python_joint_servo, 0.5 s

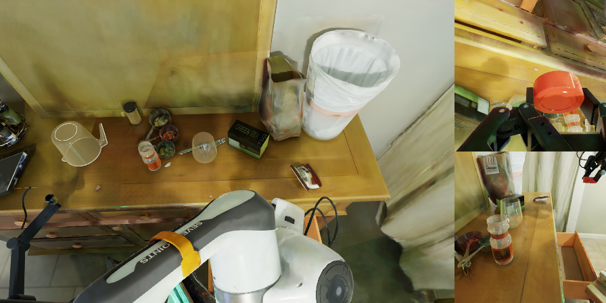R joints -2 -45 2 -168 41 117 -102, 289 127 177, 0 57 -82, -99 13 8, 52. Camera 167 -7 820, 30 43 -85, 81 -58 -1
arm.servo_j([-0.031, -0.785, 0.040, -2.926, 0.721, 2.050, -1.776])
arm.gripper.move(0.052)

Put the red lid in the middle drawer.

arm.servo_j([-0.014, -0.092, -0.042, -2.764, 1.071, 2.454, -2.133])
arm.gripper.move(0.040)
